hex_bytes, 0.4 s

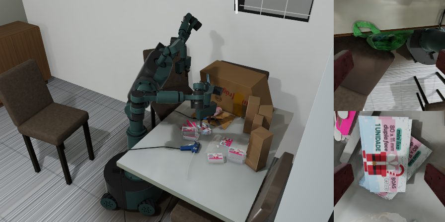R 261 1215 1626, 0 100 1, 81 0 58, 64. L 122 1052 1991, 2 100 -2, -60 -1 -80, 78. Base. Head -8 63. Camera 1271, 0 56 83, 100 0 0

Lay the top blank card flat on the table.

7FF80384D8008008003E180080080080080080017C800800800800800
